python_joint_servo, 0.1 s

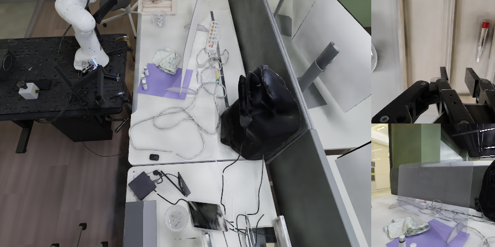R joints 44 55 19 -70 -19 122 68, 412 628 108, -1 -2 -100, 5 100 -2, 30. Camera 507 -1047 1150, 3 45 -89, 100 -7 0
arm.servo_j([0.765, 0.967, 0.337, -1.222, -0.331, 2.130, 1.188])
arm.gripper.move(0.030)

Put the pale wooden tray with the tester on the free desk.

finish()
